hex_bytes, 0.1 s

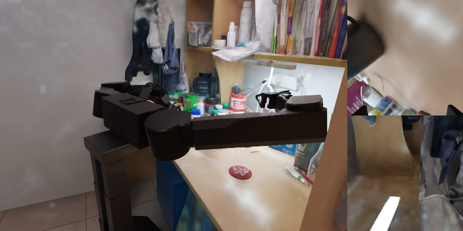R 428 250 943, -25 4 97, -97 2 -25, 90. L 29 424 1100, 67 72 -20, -48 62 61, 60. Base. Camera 540, 0 34 94, 100 0 0

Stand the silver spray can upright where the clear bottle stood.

80080080080080080017B7C388F7C076F8228C5649800800800
